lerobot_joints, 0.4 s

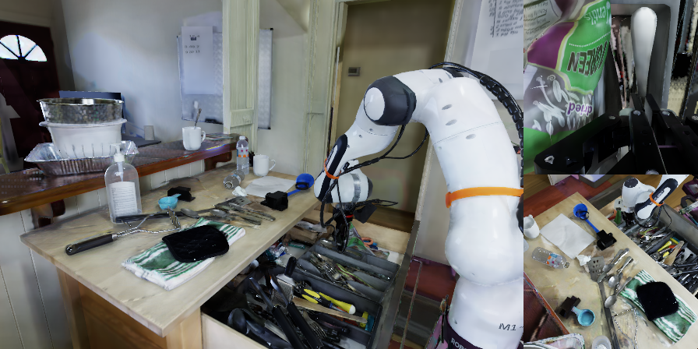R joints -18 32 -16 -123 15 151 -52, 452 -327 -132, -3 0 -100, -11 99 0, 8. Camera 15 626 464, 64 -71 -30, -74 -67 2
{"j1.pos": -18.1, "j2.pos": 31.5, "j3.pos": -16.2, "j4.pos": -122.5, "j5.pos": 15.3, "j6.pos": 151.0, "j7.pos": -52.1, "grip.pos": 9}

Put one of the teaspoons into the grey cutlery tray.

{"j1.pos": -20.0, "j2.pos": 32.5, "j3.pos": -14.6, "j4.pos": -121.7, "j5.pos": 16.5, "j6.pos": 152.4, "j7.pos": -54.0, "grip.pos": 0}
